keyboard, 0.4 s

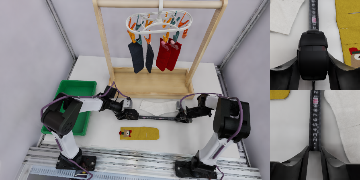R 248 866 367, -80 60 5, 6 0 100, 21. L -40 849 390, 85 52 -9, -10 -1 -100, 43. Camera 889, -1 83 56, 100 1 0

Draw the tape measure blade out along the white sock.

R> d10 w3 e1 x21 L> x43
